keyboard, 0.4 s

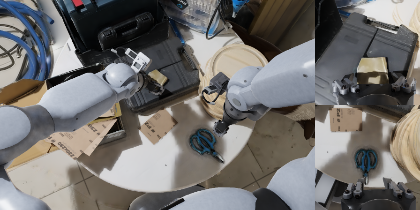R 205 853 213, 1 100 -6, 72 3 69, 45. L -13 956 428, 31 87 39, 77 1 -64, 89. Camera 1021, 0 94 33, 100 0 0

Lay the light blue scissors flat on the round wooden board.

R> d5 f41 s25 k2 e1 l3 L> d1
